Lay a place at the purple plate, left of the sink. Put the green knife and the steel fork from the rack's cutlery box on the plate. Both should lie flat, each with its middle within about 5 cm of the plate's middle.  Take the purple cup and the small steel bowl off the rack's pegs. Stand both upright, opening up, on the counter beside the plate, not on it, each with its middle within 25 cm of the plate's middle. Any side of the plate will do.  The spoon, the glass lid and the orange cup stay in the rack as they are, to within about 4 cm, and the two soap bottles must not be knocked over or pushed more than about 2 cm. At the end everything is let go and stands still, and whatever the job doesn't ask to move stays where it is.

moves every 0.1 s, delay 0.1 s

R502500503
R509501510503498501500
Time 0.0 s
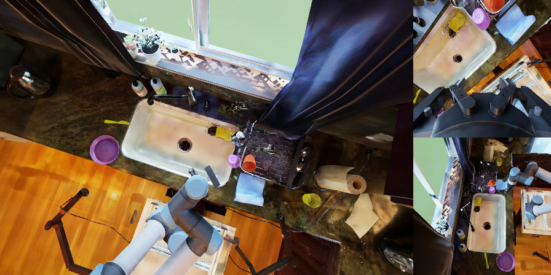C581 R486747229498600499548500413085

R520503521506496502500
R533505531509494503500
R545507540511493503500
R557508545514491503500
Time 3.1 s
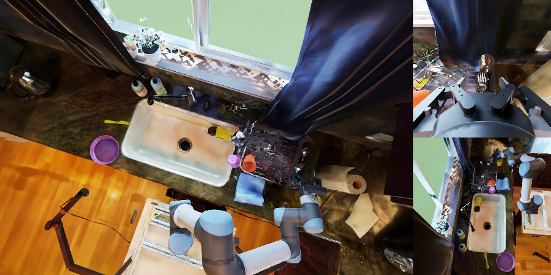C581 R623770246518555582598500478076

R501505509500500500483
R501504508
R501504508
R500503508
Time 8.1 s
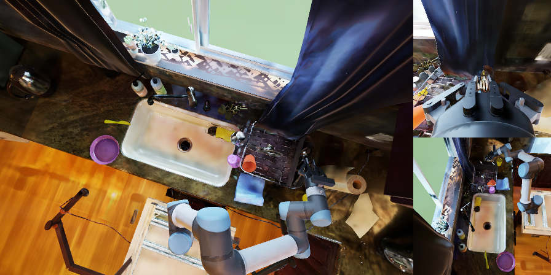C581 R625757255518555582598500478023

R500487501
R500485501
R500481502
R500481502
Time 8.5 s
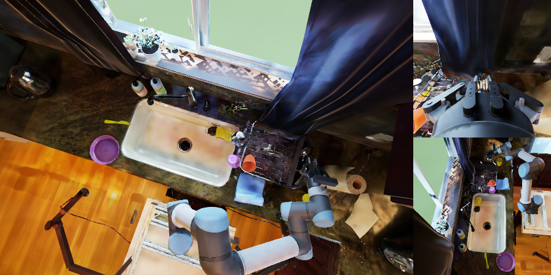C581 R625752256518555582598500478023

R500481502
R500481501
R500481501
R500487501
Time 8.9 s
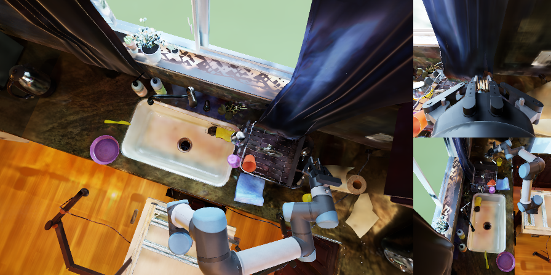C581 R625746256518555582598500478023

R500492501
R499497500
R499497500
R499498500
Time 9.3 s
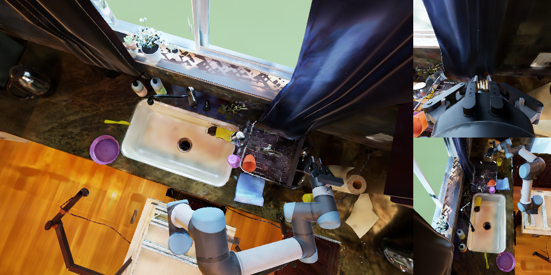C581 R625744257518555582598500478023

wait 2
R493500506500500502490
R475502522498500505490
R447505545496499511490
R416509564493498515490
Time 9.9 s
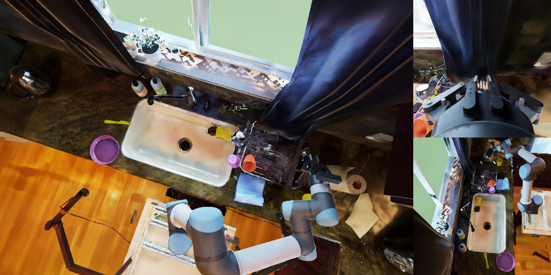C581 R622744259517555581597502478023

R389512573490497519490
R366515572487498520490
R409510544491499514490
R399512537489499513490
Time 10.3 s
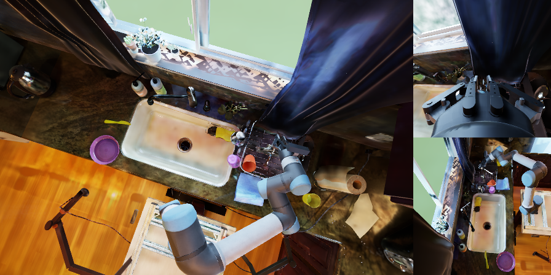C581 R581748286500568573595523479023

R380515532486499514490
R394513527488499511490
R395514514487500510490
R387516504485500509490
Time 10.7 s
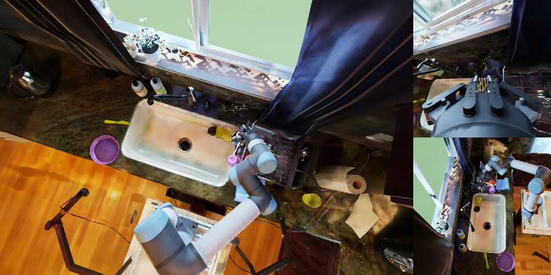C581 R543752297489577563591533476023

R400514503487500508490
R411513493488500505490
R413514486488501504490
R394517479485501505490
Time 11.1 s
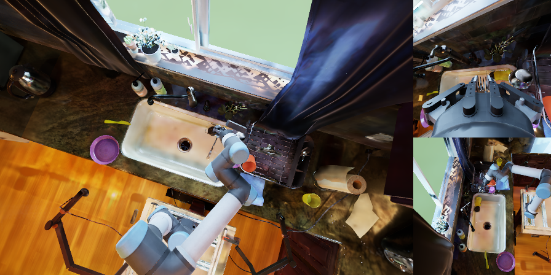C581 R508757297482585549588536470023

R423513479488501503490
R453509485492500501490
R480504493497500500490
R495502498
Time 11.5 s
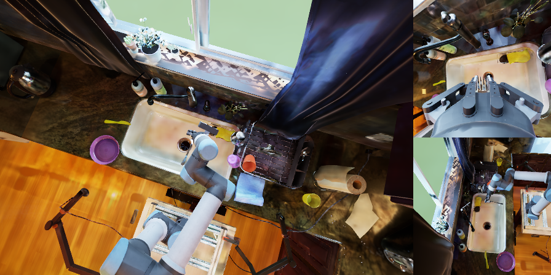C581 R482760291479590538587535464023

hold
R500502499
R500502499
hold
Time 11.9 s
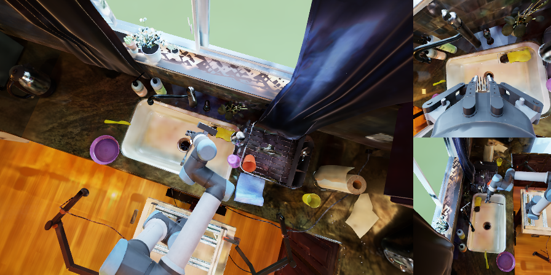C581 R481761290479590538587535464023

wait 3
R497501502499500500490
R487504508497500500490
R471510517495500501490
R452516525492500500490
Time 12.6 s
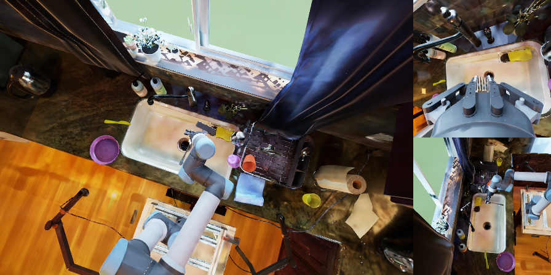C581 R478762292479591536587534463023

R435521531490500500490
R418525533489500498490
R404531532489500497490
R389536528489500494490
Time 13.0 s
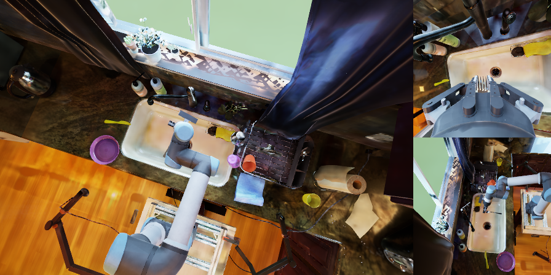C581 R454769302480595525587529459023

R377540521490500493490
R367543511492500492490
R363545499494501491490
R364546487496501490490
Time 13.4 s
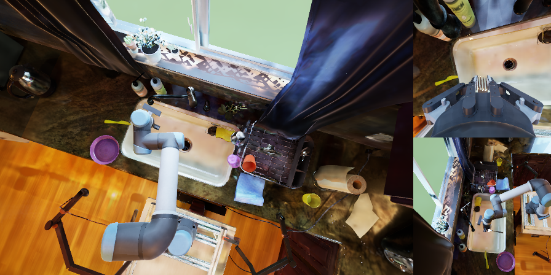C581 R416782309487598514588518456023

R369545477498501490490
R379543469499500491490
R394539465501500492490
R412534464502500494490
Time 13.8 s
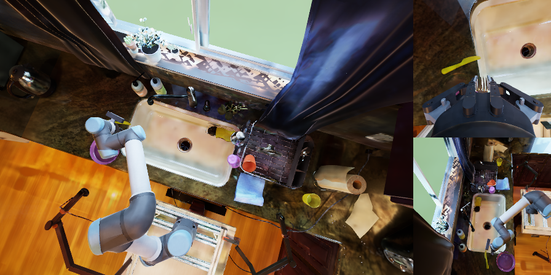C581 R364800300501599510589504455023

R434526469502500495490
R459516480501500497490
R482507491
R495503498
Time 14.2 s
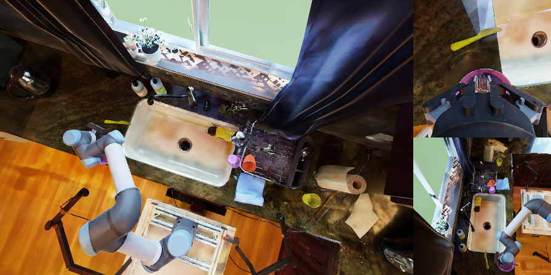C581 R342808290506599512589500455023

R498501500
R498501500
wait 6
R499503499
R498506498
R497508498
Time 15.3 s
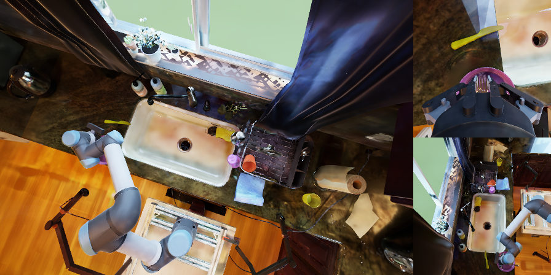C581 R341809290507599512589500455023

R497508498
R498506498
R499506498
R500506499
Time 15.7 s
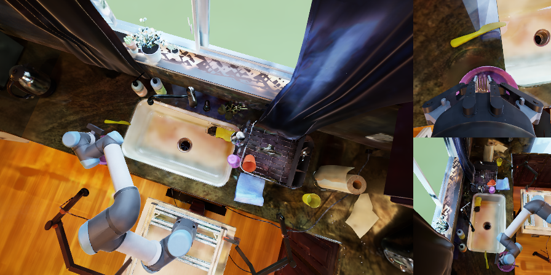C581 R340811289506599512589500455023

R500507499
R501506499
R501506499
R501505499
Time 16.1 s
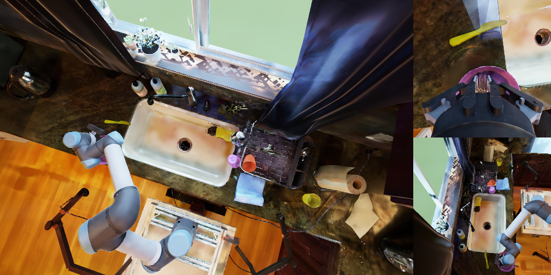C581 R339813289506599513589500455023

R501505500
R501505499
R501505499
R501504499
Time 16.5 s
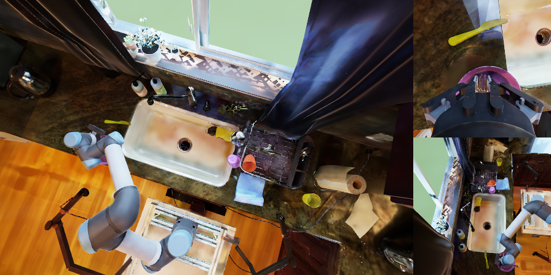C581 R339814289506599513589500455023

R501504500
R501505500
R501505500
R501504499
